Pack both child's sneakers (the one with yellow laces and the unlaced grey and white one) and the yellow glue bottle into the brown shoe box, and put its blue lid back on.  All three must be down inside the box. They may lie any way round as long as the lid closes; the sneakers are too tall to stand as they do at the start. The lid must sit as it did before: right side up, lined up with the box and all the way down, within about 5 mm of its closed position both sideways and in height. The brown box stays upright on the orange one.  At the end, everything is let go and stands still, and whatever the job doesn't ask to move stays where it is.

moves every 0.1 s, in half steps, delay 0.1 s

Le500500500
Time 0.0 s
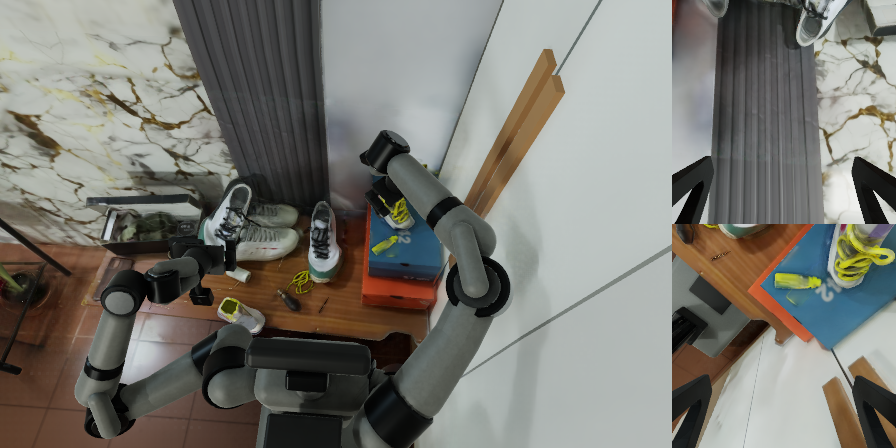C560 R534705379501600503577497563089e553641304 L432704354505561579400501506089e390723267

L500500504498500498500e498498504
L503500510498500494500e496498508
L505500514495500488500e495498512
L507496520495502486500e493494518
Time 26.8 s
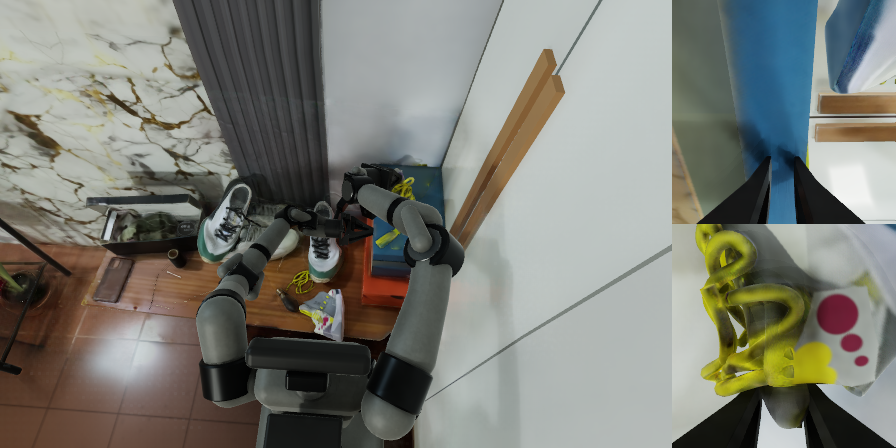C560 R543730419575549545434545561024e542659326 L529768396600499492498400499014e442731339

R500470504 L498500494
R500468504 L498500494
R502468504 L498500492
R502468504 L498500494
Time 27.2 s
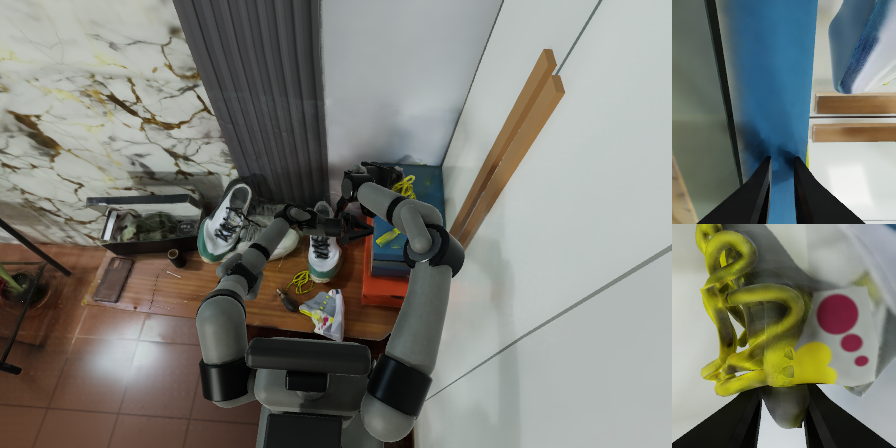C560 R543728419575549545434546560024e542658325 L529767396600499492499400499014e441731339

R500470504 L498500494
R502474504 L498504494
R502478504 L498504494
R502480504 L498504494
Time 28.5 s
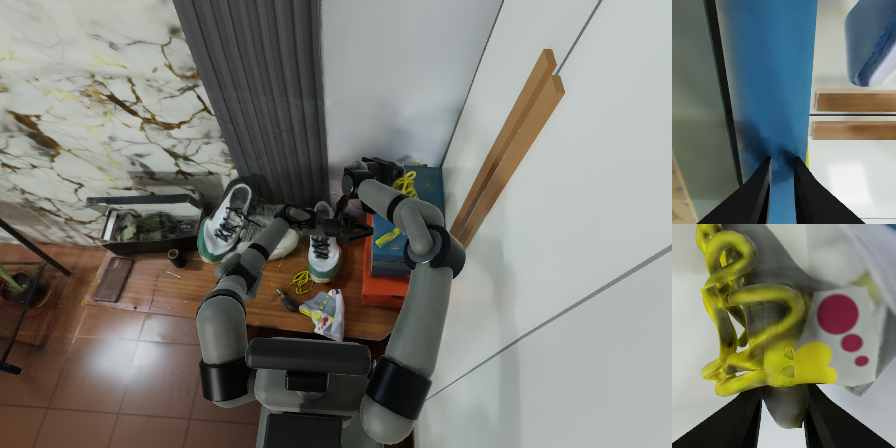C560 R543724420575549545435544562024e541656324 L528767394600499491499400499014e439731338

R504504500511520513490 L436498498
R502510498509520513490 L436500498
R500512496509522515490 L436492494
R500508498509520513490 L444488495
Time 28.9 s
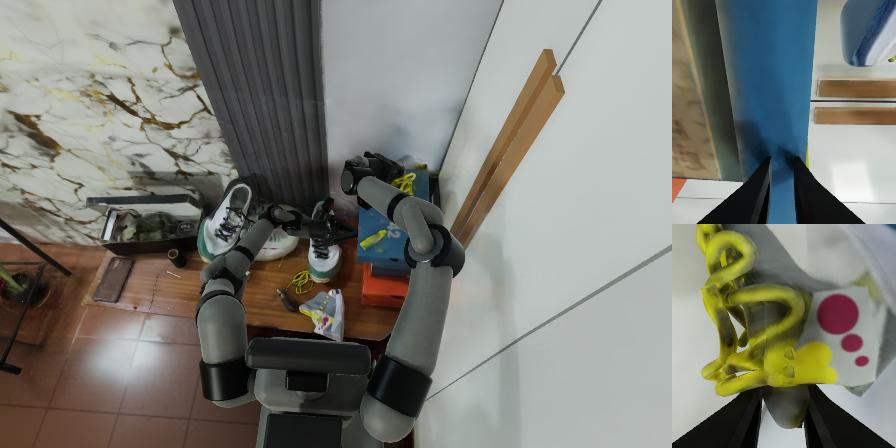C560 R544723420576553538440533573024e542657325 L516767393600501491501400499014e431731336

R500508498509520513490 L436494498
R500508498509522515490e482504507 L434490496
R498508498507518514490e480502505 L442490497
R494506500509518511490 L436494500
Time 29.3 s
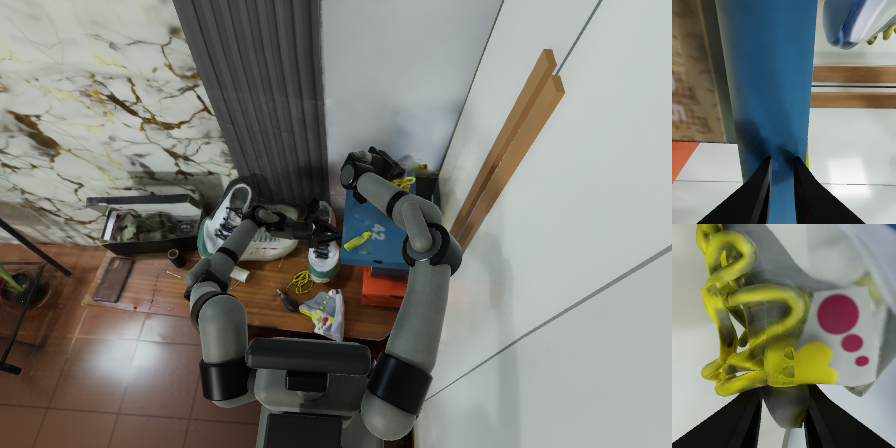C560 R544724419575560528451521584024e541658327 L503766391600501491501400500014e422730333

R494504502513522513490 L432492496
R500508500509520511490 L438494500e468474494
R496512498507518514490 L436500504e472470498
R496512496509522515490 L432502502
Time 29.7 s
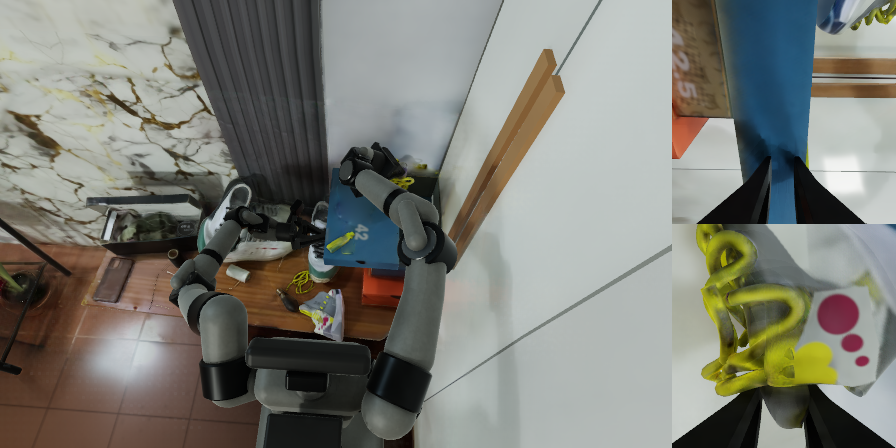C560 R545723420573564524460512591024e539659327 L493766389599499490499400501014e416727330

R498510498509520513490e484502503 L438498508
R498510498509518513490e482502503 L432504510
R494506500511520513490 L430508508
R498500502511518511490 L438506510
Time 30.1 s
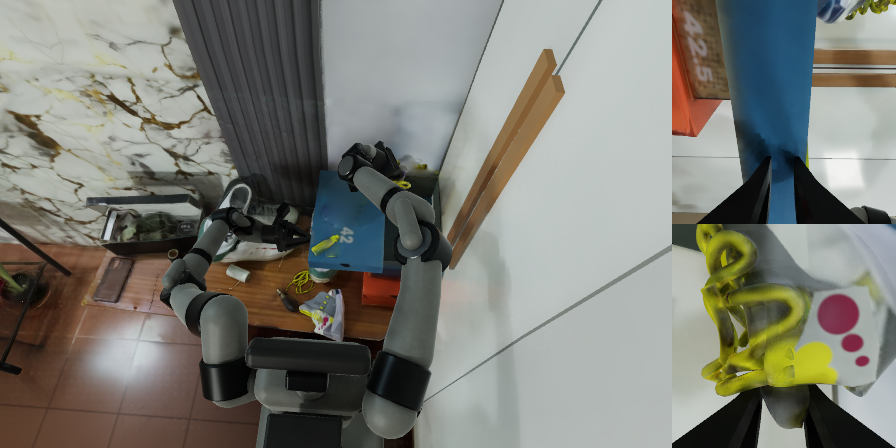C560 R545725419569570517473503596024e537660328 L481768388599499490499400501014e412724330

R500506500511518513490 L437504512
R496510496509522515490 L432504510e499472510
R498510498507520514490 L440506510
R502510498509522513490 L466500508
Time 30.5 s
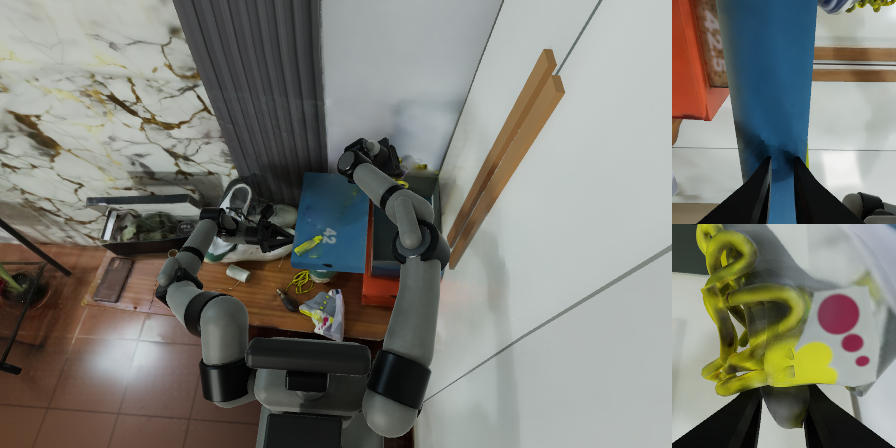C560 R545724419565575513487494599024e537661329 L468771389600499490499400502014e411721330

R496512498513526517490e484506505 L492492508
R496512498513530521490e482506507 L500492508
R496506502515528519490 L500492508
R500506500515530519490 L500492508
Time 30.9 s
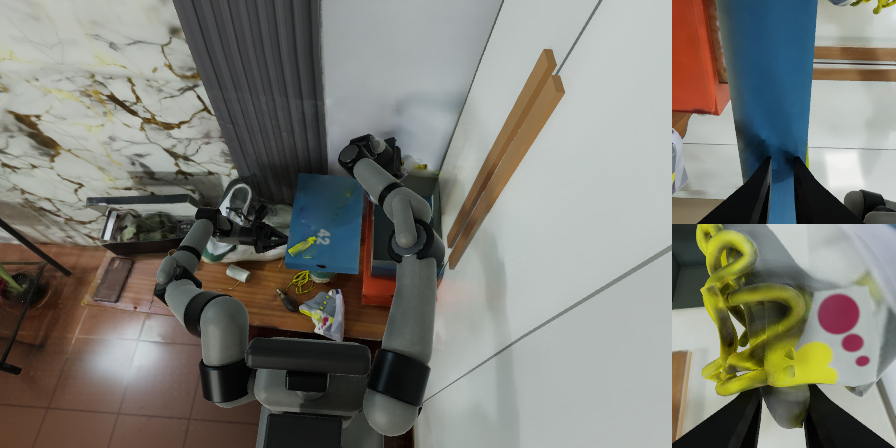C560 R545725418556582508508485599024e535662330 L465772389600501491501400502014e411720330

R498510500515530521490 L500492508
R498512500513530519490 L500494504
R500510500513530519490
R500510500513530519490
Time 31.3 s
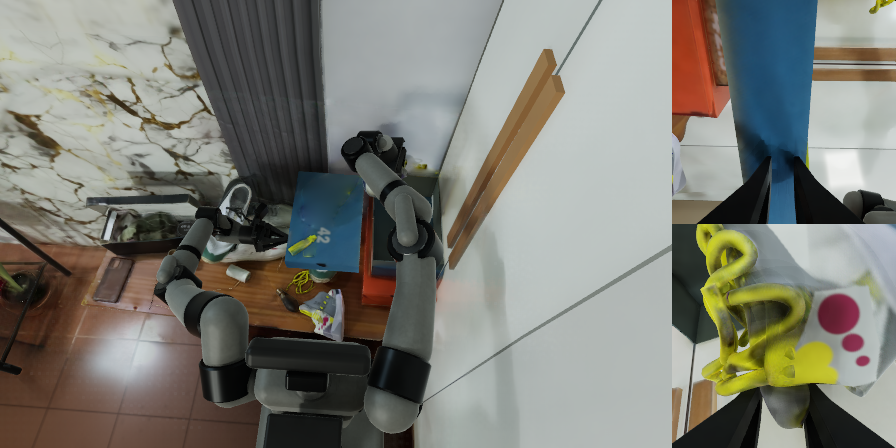C560 R544726419545589506531478592024e535663331 L466771390600500491500400501014e411719331

R498512500513530521490
R502510500515530519490
R502510500513530519490
R504510500513530519490
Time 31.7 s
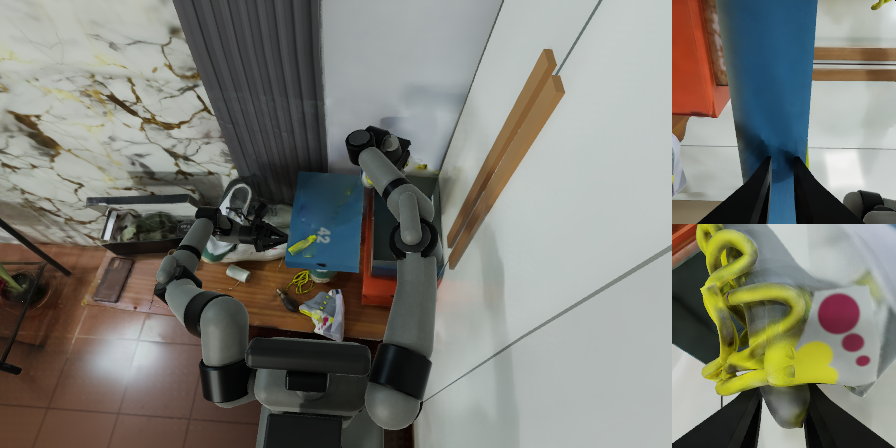C560 R543726419533594507553476581024e536664332 L466771390600500491500400501014e411719331

R504510500513532519490
R506510498513532519490
R506510498513530519490
R508510498513530519490
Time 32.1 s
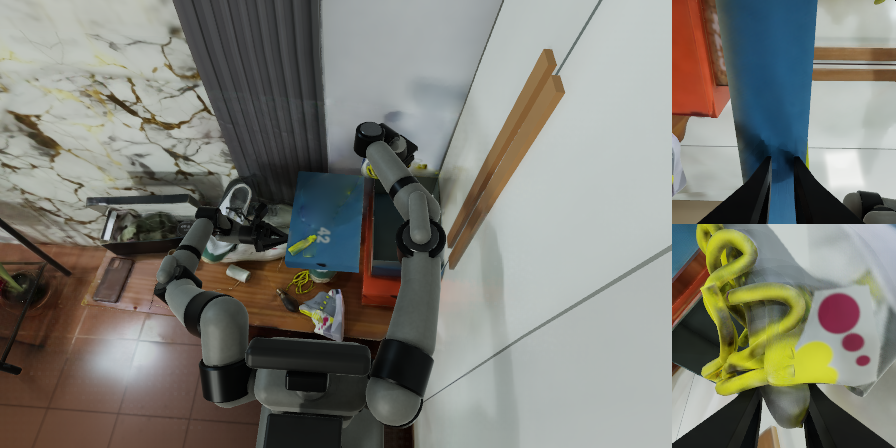C560 R543726419520597512573477565024e539666333 L466771390600500491500400501014e411719331

R504512496511530519490e524508503
R504516496511530519490e528512502
R506516498511530519490
R526540496507522512490
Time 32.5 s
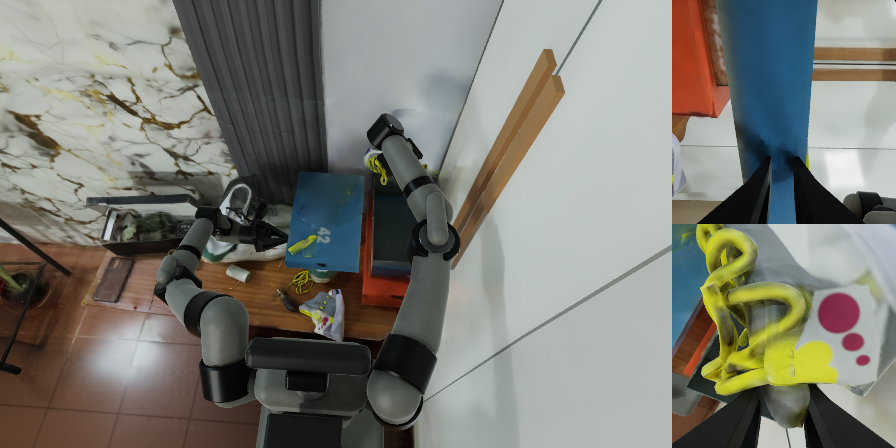C560 R543727420508598519587484546024e545668334 L466771390600500491500400501014e411719331

R538568496502514506490
R538580494500510504490
R536578498500506504490e520524499
R532568500e506512498
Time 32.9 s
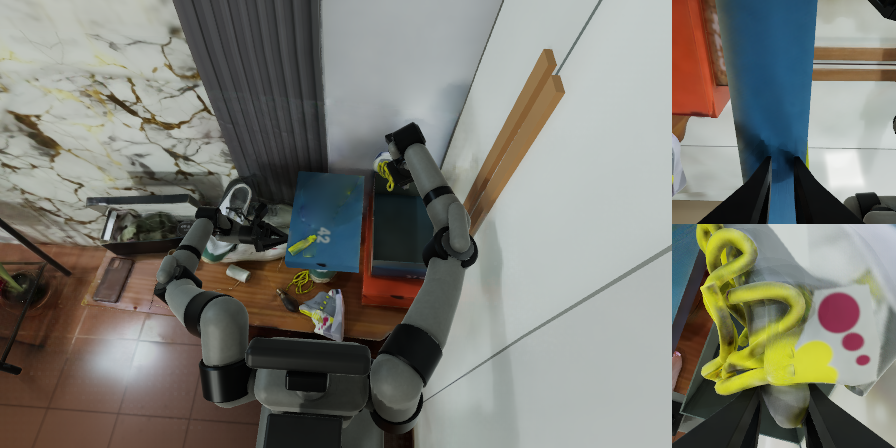C560 R549738419504598521593488536024e554675334 L466771390600500491500400501014e411719331

R534556502
R516540503
R516540499
R520540499
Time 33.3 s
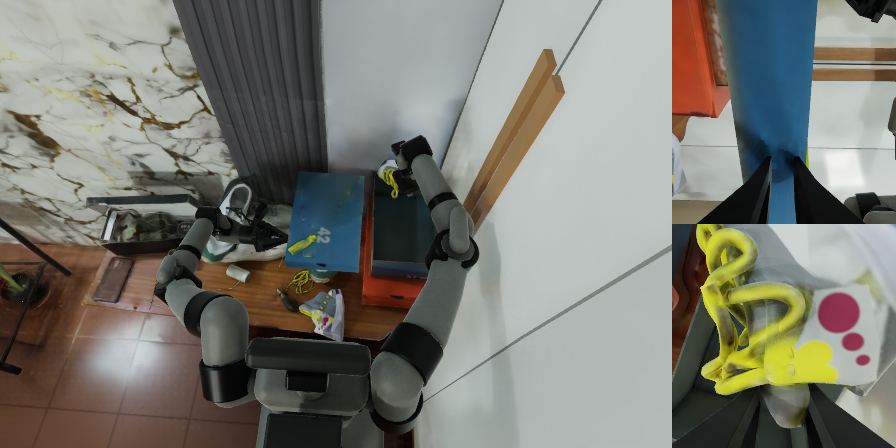C560 R554748420503597522593489535024e556678334 L466771390600500491500400501014e411719331

R520538499
R518534497
R516530497
R512526497
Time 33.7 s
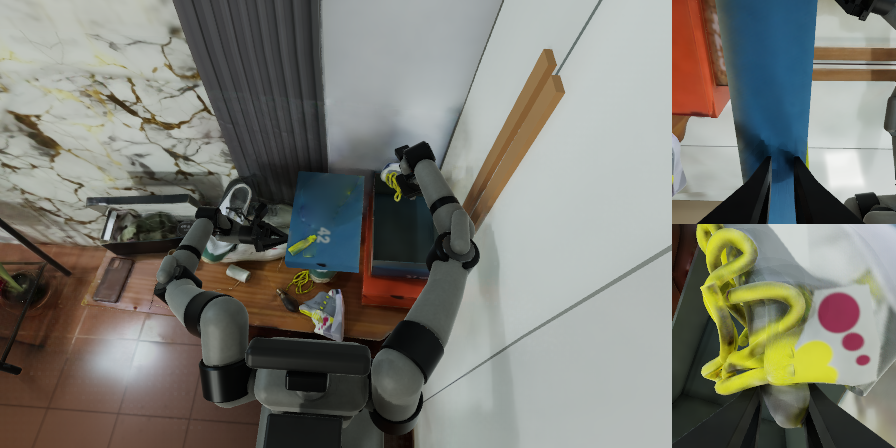C560 R557753420503597522593489535024e557680334 L466771390600500491500400501014e411719331

R510522497
R508520500
R512520499e492504502
R510520497
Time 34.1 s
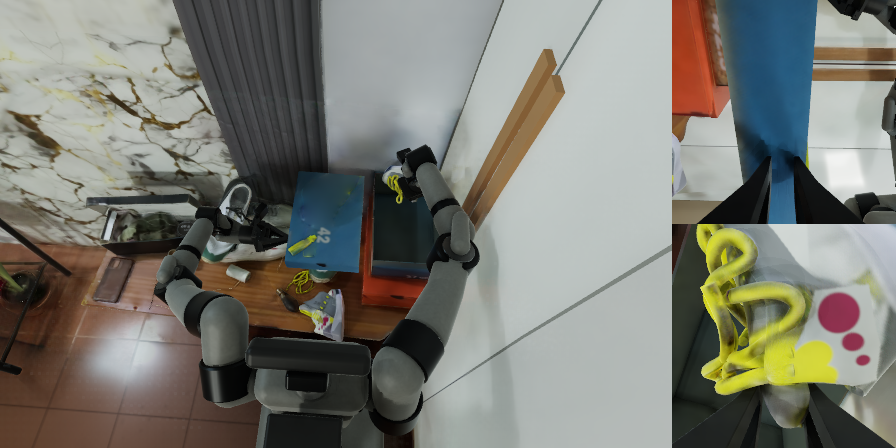C560 R559756420503597522593489535024e557681334 L466771390600500491500400501014e411719331

R502514498
R490506503
R490504501
R490504501
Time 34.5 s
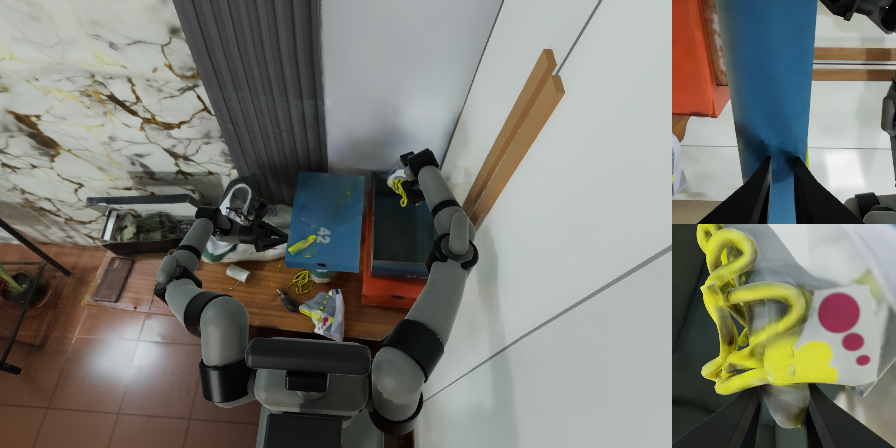C560 R562758419505598521593487534024e557681334 L466771390600500491500400501014e411719331

R492504500
R492504500
R492504500
R496504500
R498504500
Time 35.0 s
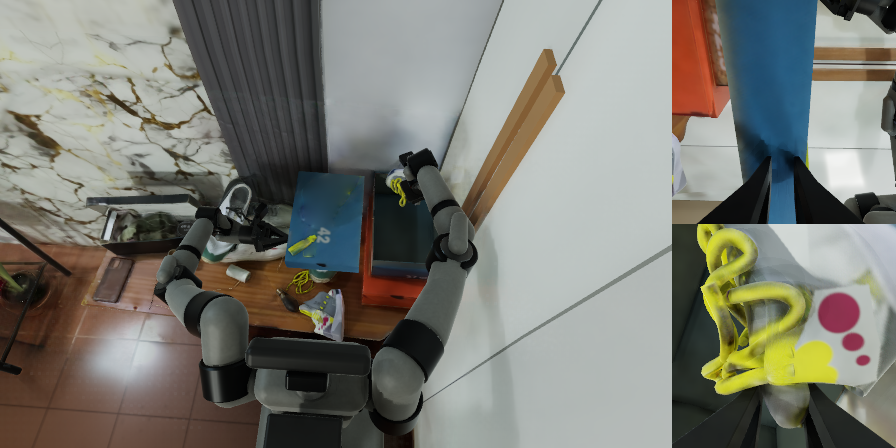C560 R561758420505598521593488535024e557681334 L466771390600500491500400501014e411719331

hold
hold
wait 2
R500530500
R502560500
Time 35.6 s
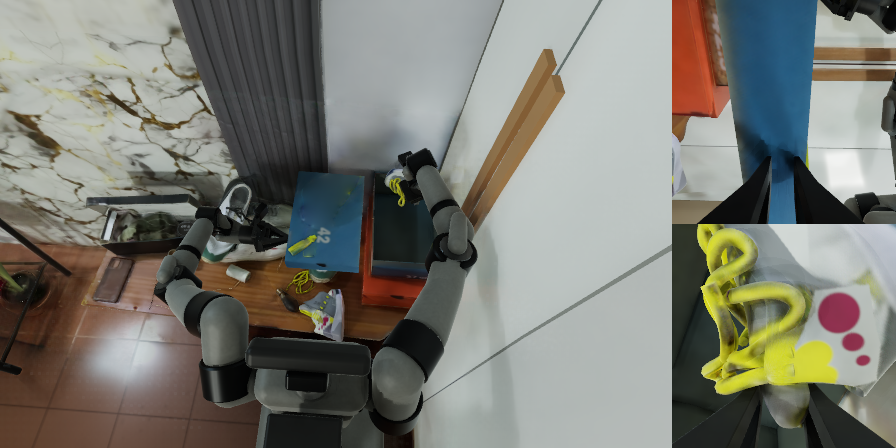C560 R560759420504598522593488535024e556682334 L466771390600500491500400501014e411719331

R502560496
R506560496
R506558504
R504548504
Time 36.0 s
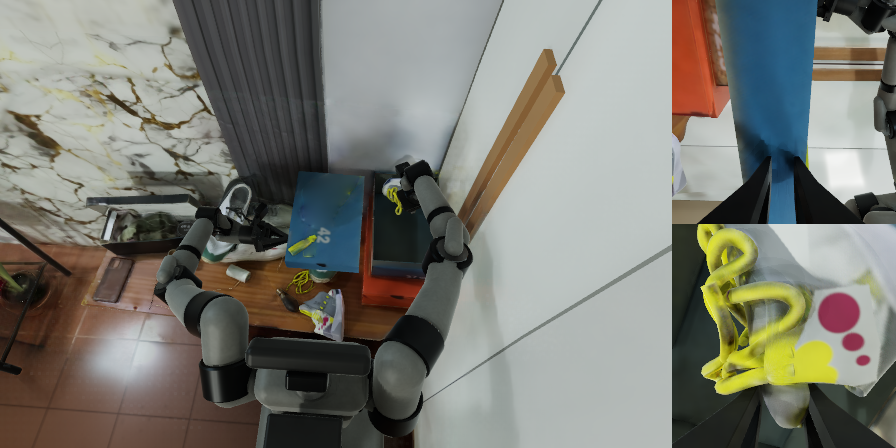C560 R560771419503598521593489536024e556688336 L466771390600500491500400501014e411719331

R502554498
R504550500
R502544502
R504530502
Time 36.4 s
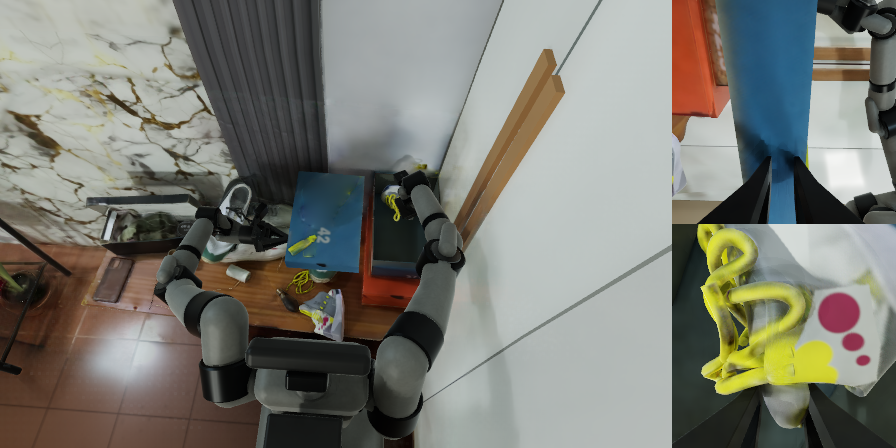C560 R560781419503598521593489536024e554694337 L466771390600500491500400501014e411719331

R504524502
R502520504
R500520502
R500516500
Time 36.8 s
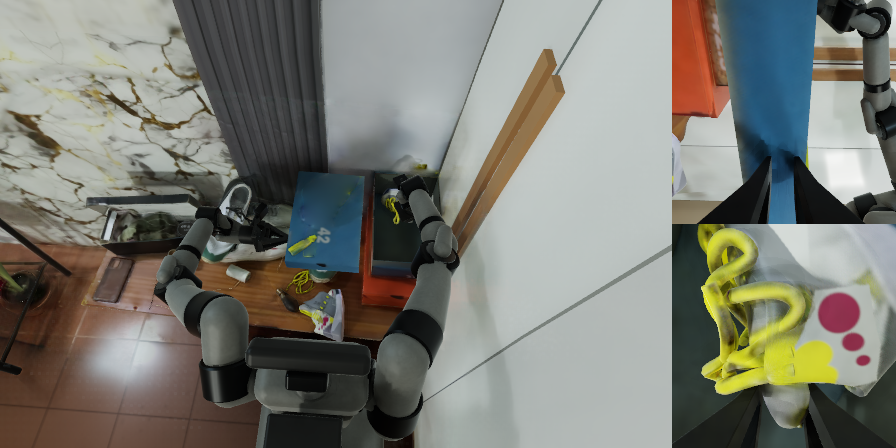C560 R560786420505598522593488535024e552697338 L466771390600500491500400501014e411719331

R500516500
R502514502
R500516500
R500520496
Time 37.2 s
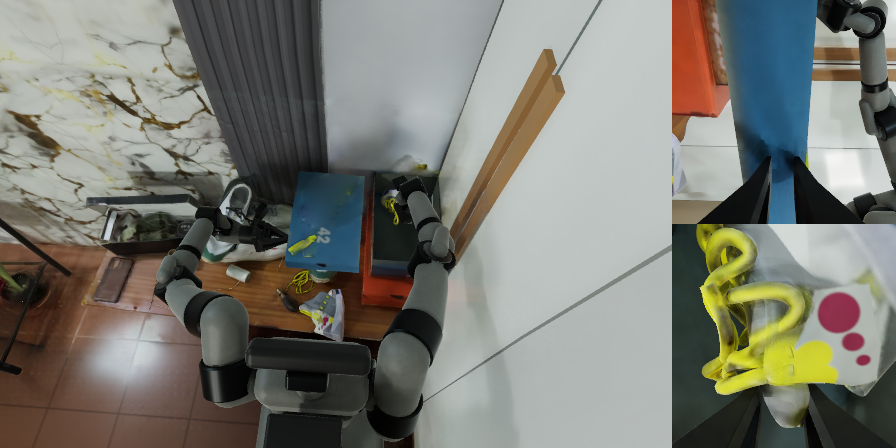C560 R560788420505597522593488535024e551698338 L466771390600500491500400501014e411719331

R500518494
R502516494
R502510496
R502506496
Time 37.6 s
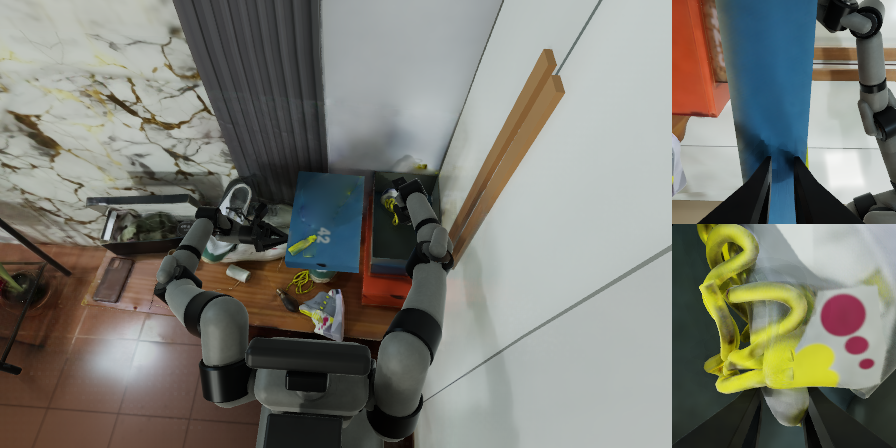C560 R560790420504597522593488535023e550699339 L466771390600500491500400501014e411719331

R502506496
R504506496
R502504498
R500504498
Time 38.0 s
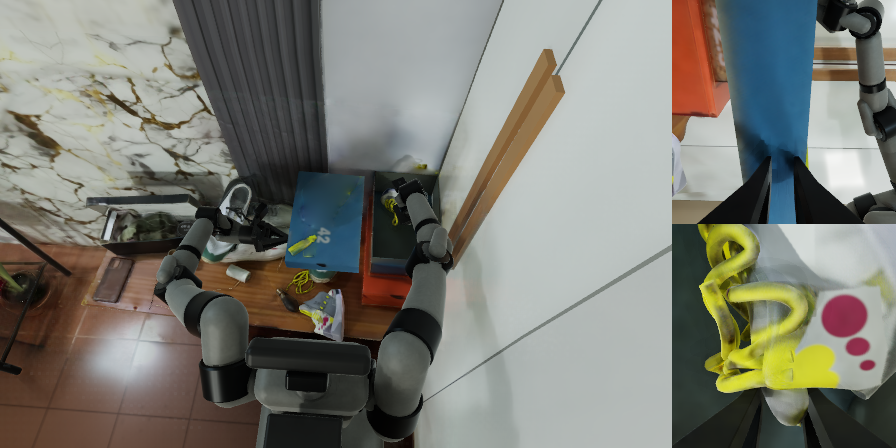C560 R560790420504598522593488535023e550699339 L466771390600500491500400501014e411719331

hold
hold
hold
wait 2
R502498500500500500533
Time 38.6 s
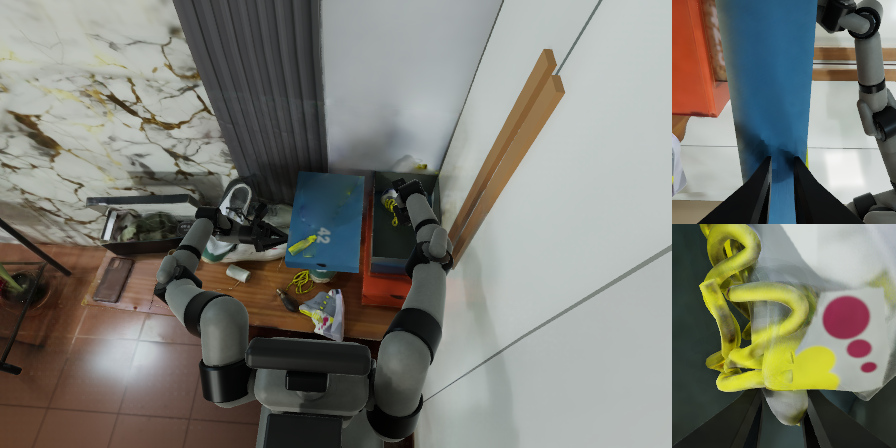C560 R560791420504598521593488535022e550699339 L466771390600500491500400501014e411719331

R502498500500500500533
R502498500500500500529
R500498500500498500509
hold
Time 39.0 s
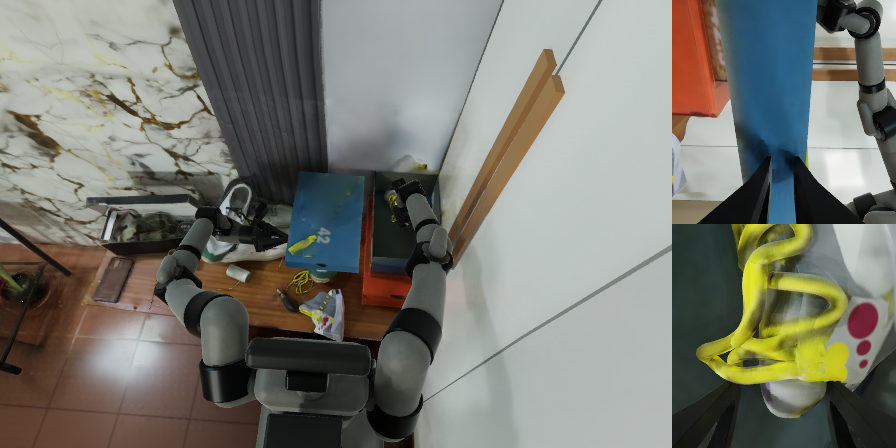C560 R560791420504598521593488535053e550699339 L466771390600500491500400501014e411719331

hold
hold
R500454500
R500410498
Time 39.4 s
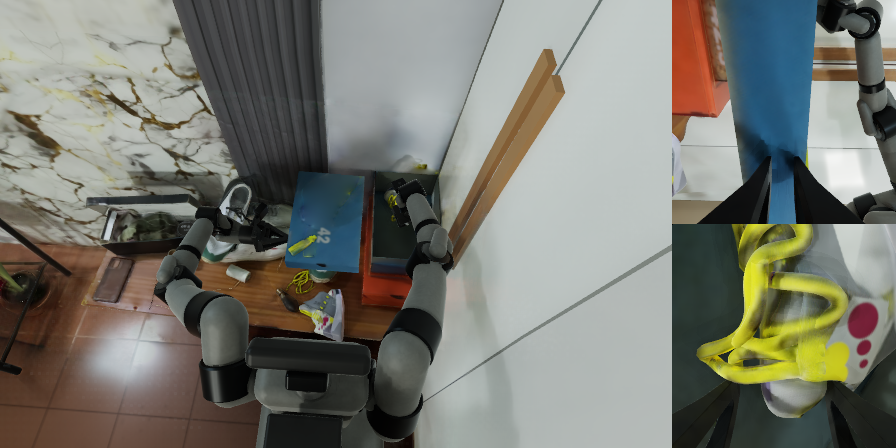C560 R559790419503598521593489536053e551698338 L466771390600500491500400501014e411719331

R504374502
R510370503
R490386499498494498506
R466400496494484498506
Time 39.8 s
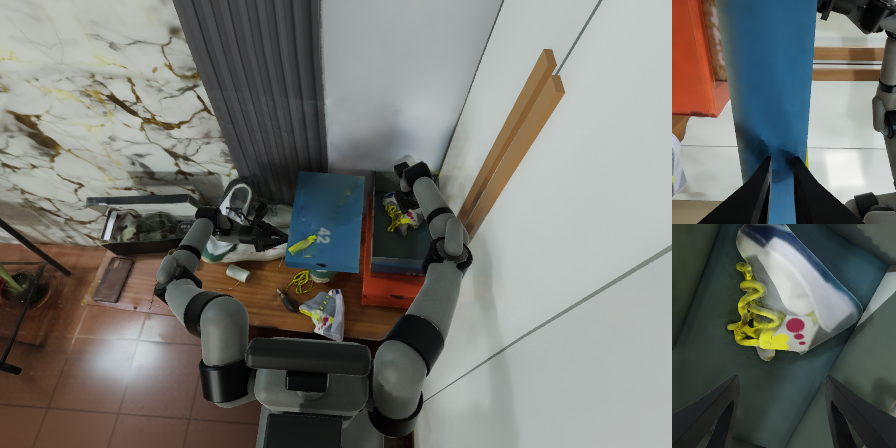C560 R559768420503597522592489537054e556687335 L466771390600500491500400501014e411719331

R442434499494476498500
R428458504494470498500
R436482502494474500500
R436492502494474500500
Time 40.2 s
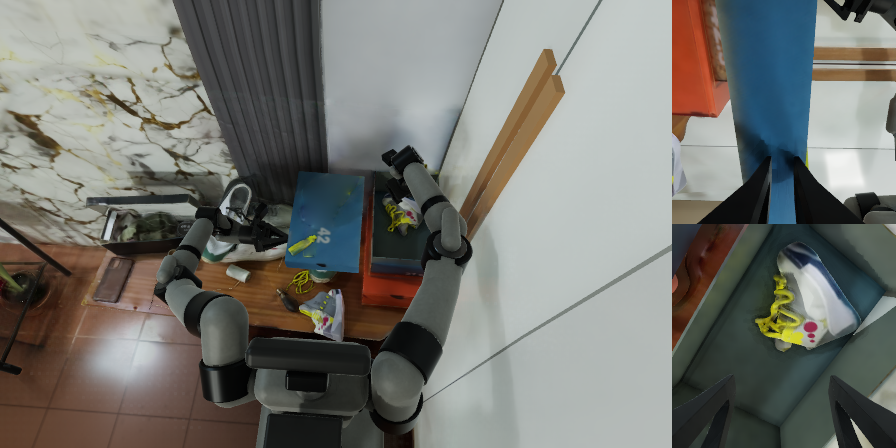C560 R549756420500598519585490552058e553679335 L466771390600500491500400501014e411719331

R430490504494470500500
R440486506496476500500
R436484506496476500500
R438488504494472498500
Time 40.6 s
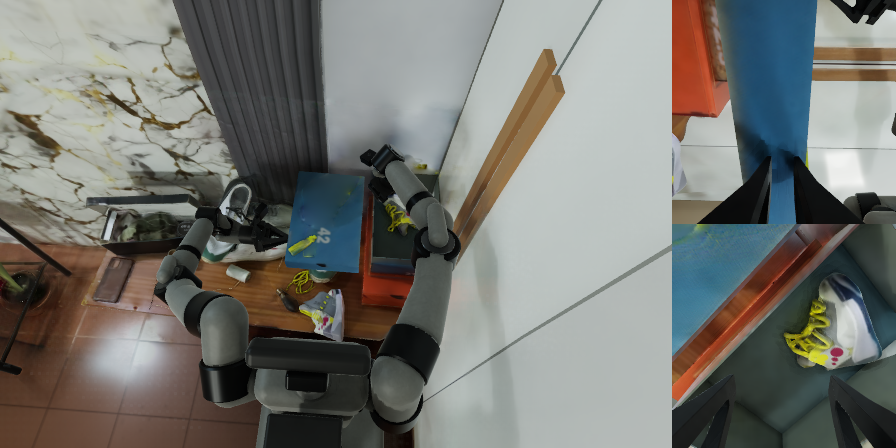C560 R534754421496599514573494568058e546677336 L466771390600500491500400501014e411719331

R448490503494476498500
R436488506494476500500
R434486506494472498500
R444488503496476498500
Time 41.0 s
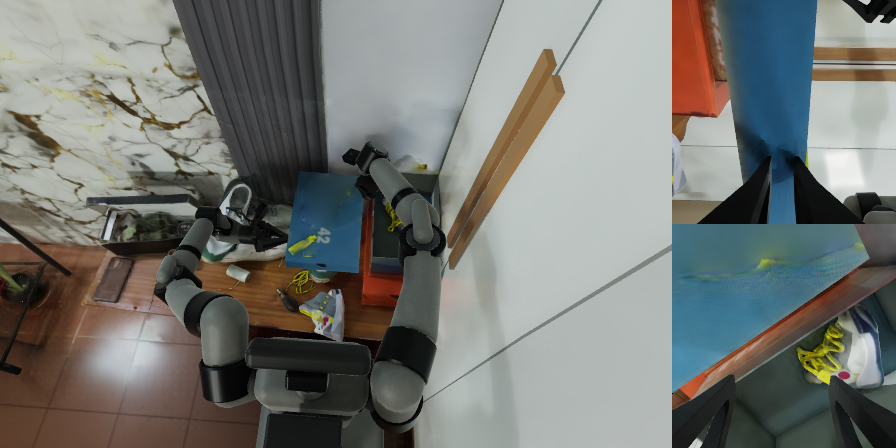C560 R525753421494599509562496579058e540676337 L466771390600500491500400501014e411719331

R438488500496474500500
R438490496494470498500
R454492497496478498500
R445492485498476500500
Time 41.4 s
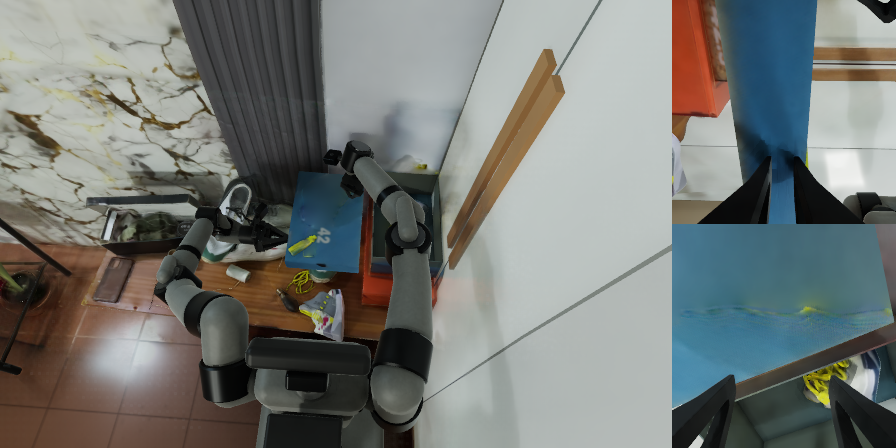C560 R513751421493600505546499589058e534676338 L466771390600500491500400501014e411719331

R442492475496470498500
R457494479496476498500
R462496470500478500500
R457500454500472500500
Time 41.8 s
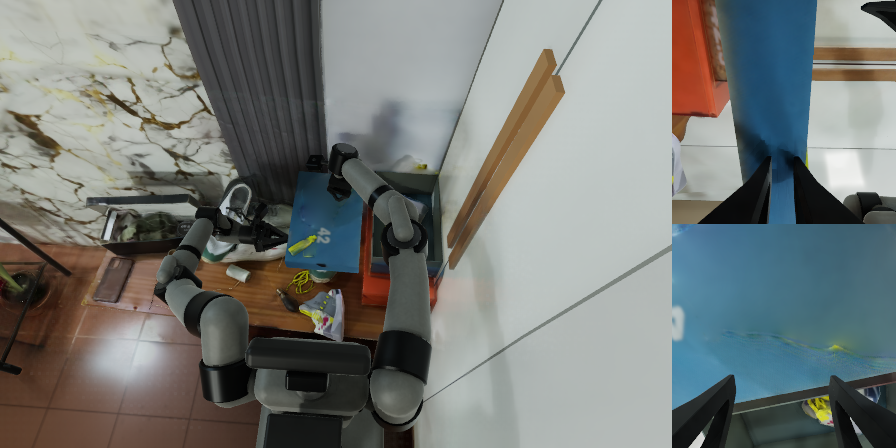C560 R503750417492600502530500596058e533674337 L466771390600500491500400501014e411719331

R464498460498476500500
R472496464500478498500
R467498454502474500500
R463500456500476500500
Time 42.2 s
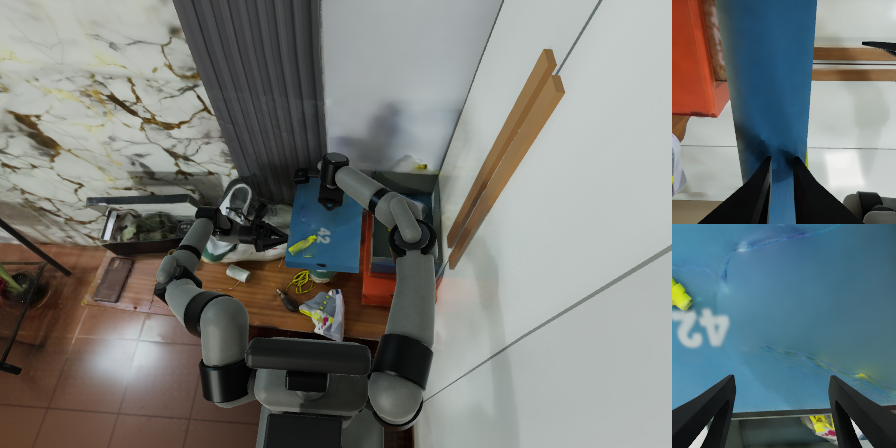C560 R494750407492600500509501600058e537670335 L466771390600500491500400501014e411719331

R463498458500476500500
R463500452500472500500
R465502454500476500500
R465500456500478500500
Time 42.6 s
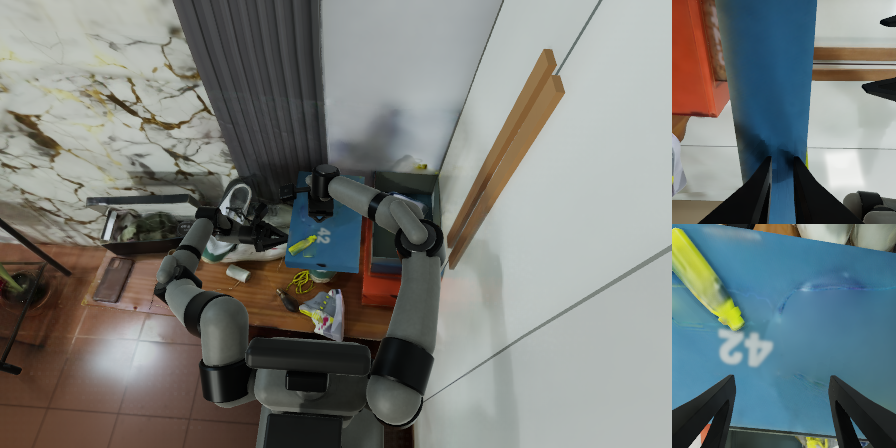C560 R485750398492600498490501599058e539668333 L466771390600500491500400501014e411719331

R469500458500478500500
R467500458500476500500
R481500477500486500500
R489500485500490498500e506502500
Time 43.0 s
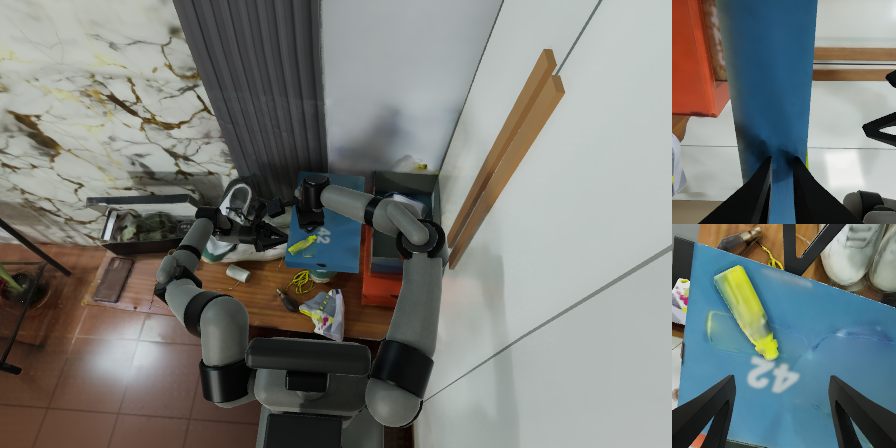C560 R480750391492600497477501597058e539666332 L466771390600500491500400501013e411719331

R489502481500490498500
R486504475498490500500
R487502481500492500500
R491500489500494500500
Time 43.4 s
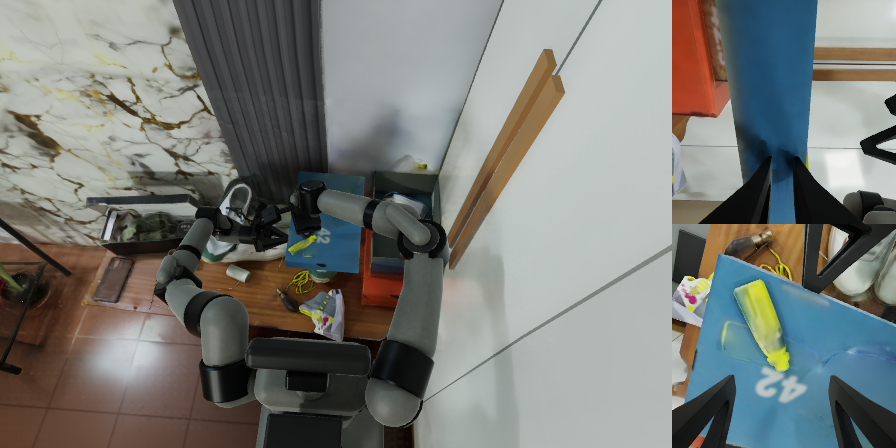C560 R478751387493600497470501595058e540666332 L466771390600500491500400501013e411719331

R491500489500492500500
R491500489502492500500
R491500489502494500500
R491498490502494500500
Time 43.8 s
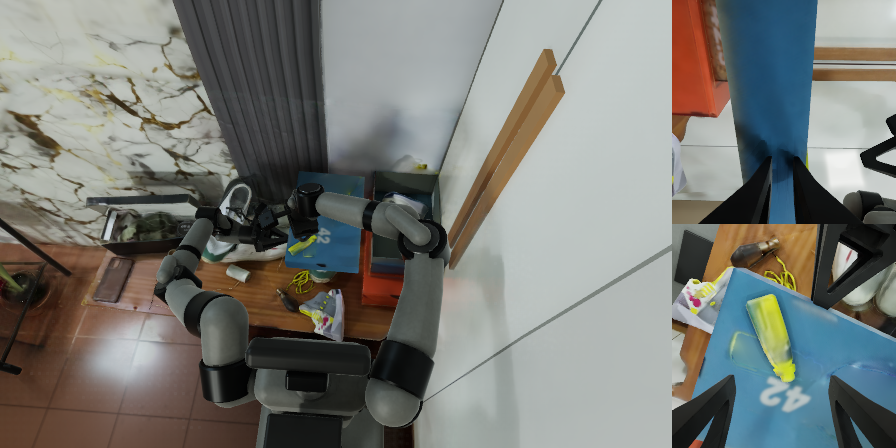C560 R475751385492600496466501594058e540666332 L466771390600500491500400501013e411719331

R496498496
hold
hold
hold
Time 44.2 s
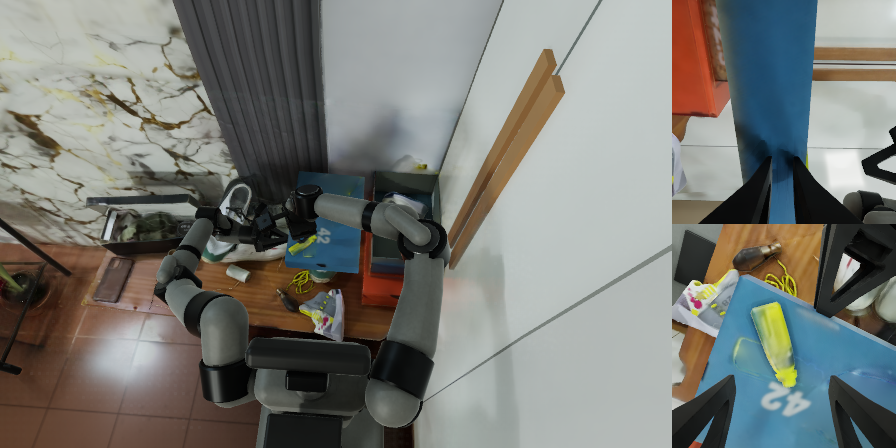C560 R474750384492600496464501593058e540666332 L466771390600500491500400501013e411719331

hold
R506526502
R510554499
R512572493
R510570491
R502558496
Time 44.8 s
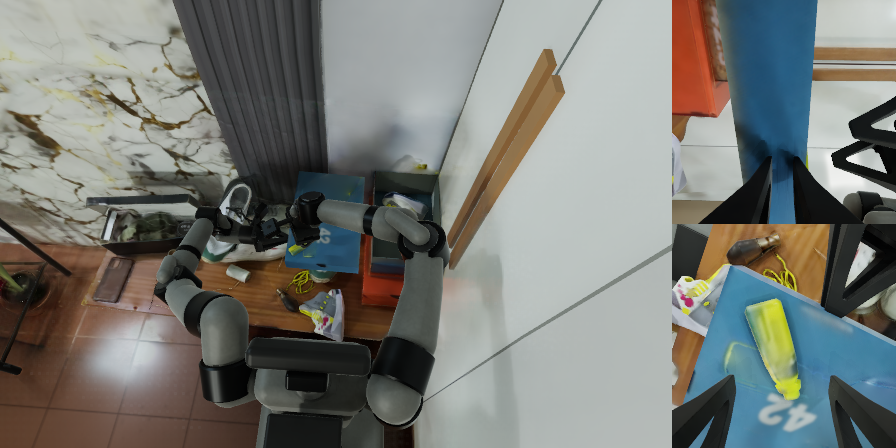C560 R476759384493600498464500593058e541670334 L466771390600500491500400501013e411719331

R500556498
R498536498498500498460
R498516496498500500460
R498502500498500500460
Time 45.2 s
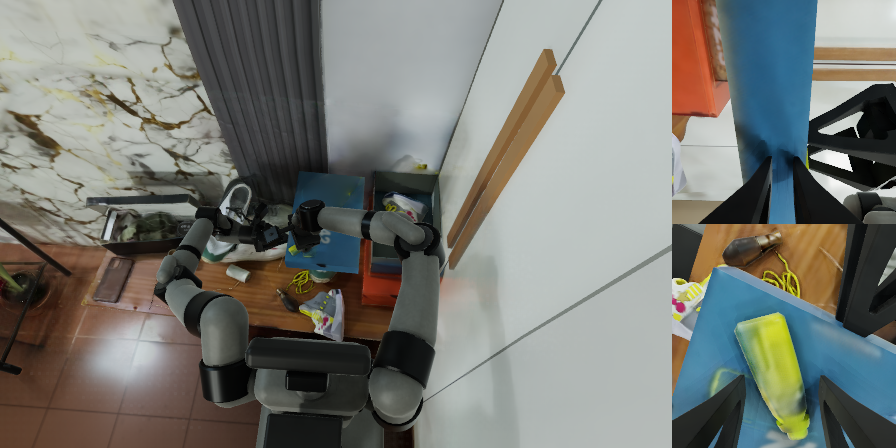C560 R476768383493600497464500593036e540675336 L466771390600500491500400501013e411719331

R500502500498500500474
R500502500500500500475
R502502500500500500475
hold
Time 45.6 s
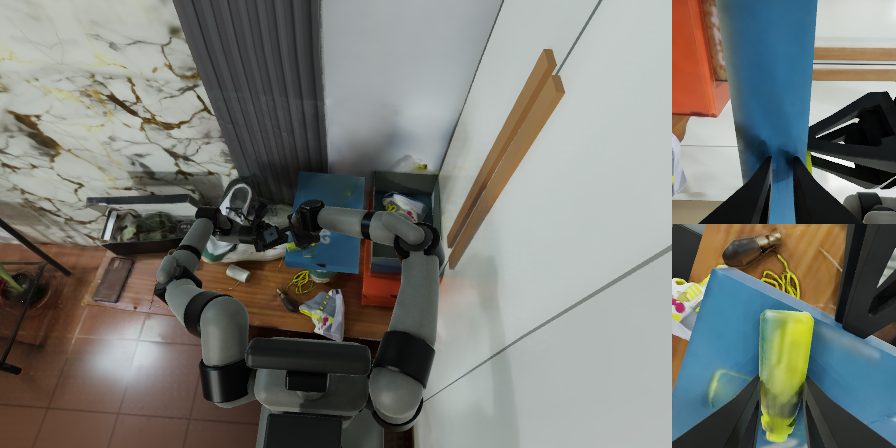C560 R476768383492600497463500593025e540674336 L466771390600500491500400501013e411719331

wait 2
R500478500
R500454500
R502442498
R498436500
R500462496
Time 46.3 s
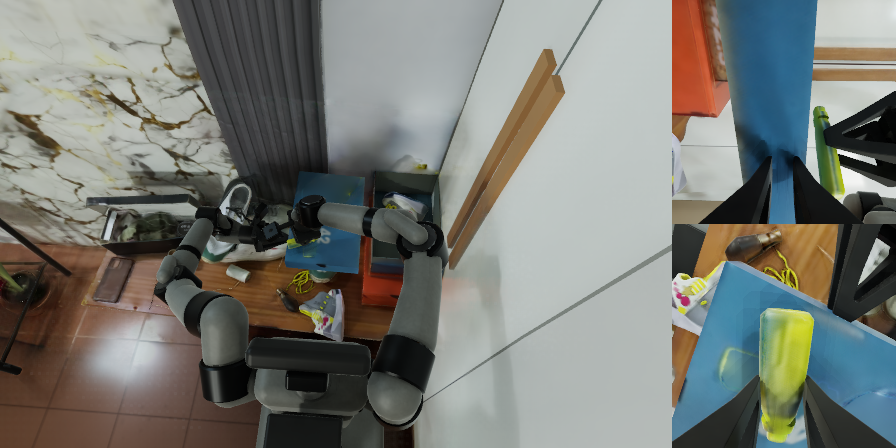C560 R477760384493600498463500593025e540671334 L466771390600500491500400501013e411719331

R500486498
R500498494
R500500494
R500500494
R500500494
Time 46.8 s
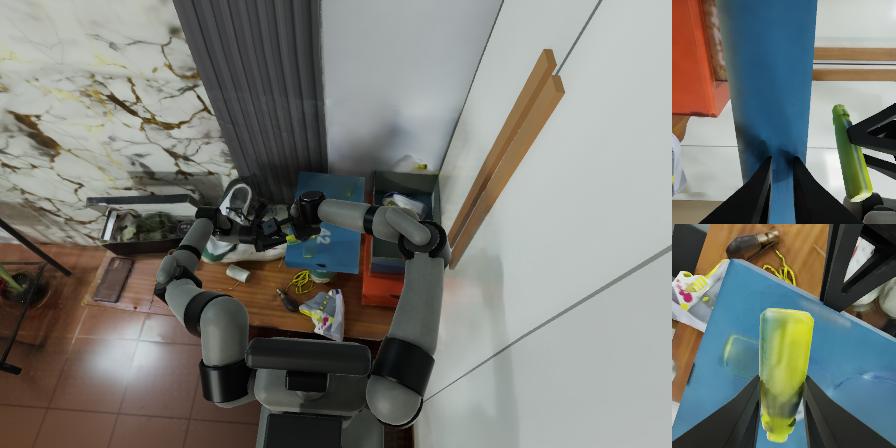C560 R477757384494600498463499593025e541668333 L466771390600500491500400501013e411719331

R500500496
hold
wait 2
R519496521500512500490
R539492544500522500490
